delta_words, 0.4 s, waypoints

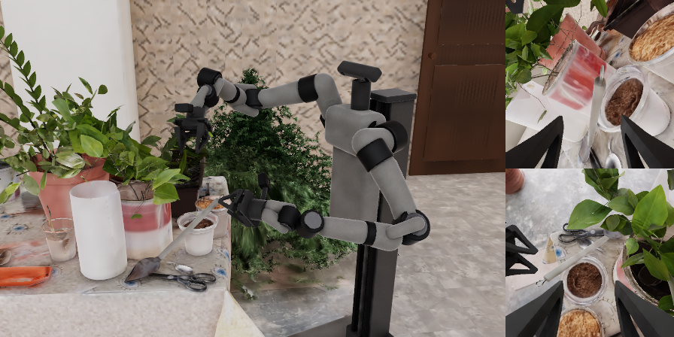R -185 461 1416, -11 70 -70, -97 8 23, 47. L -73 595 1320, -83 14 55, 43 78 46, 51. Base. Camera 764, 0 34 94, 100 0 0

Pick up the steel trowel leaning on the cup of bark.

R right 12 tipnear 1 tipright 1 open 1 L left 1 down 2 away 3 tipnear 2 cw 1 tipleft 1 open 1 B500500500
